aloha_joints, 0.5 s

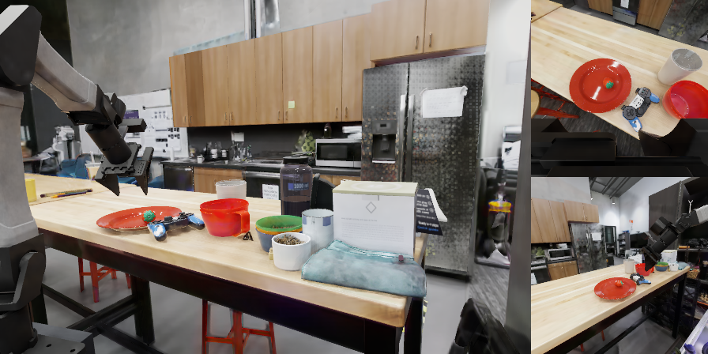R joints 19 93 71 -25 6 5, 402 122 138, 68 13 -72, 20 -98 1, 74. Camera -252 -437 279, 95 28 -15, 28 -96 -4
[0.328, 1.621, 1.246, -0.431, 0.100, 0.080, 1.00]

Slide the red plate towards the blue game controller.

[0.365, 1.545, 1.250, -0.483, 0.138, 0.130, 1.00]
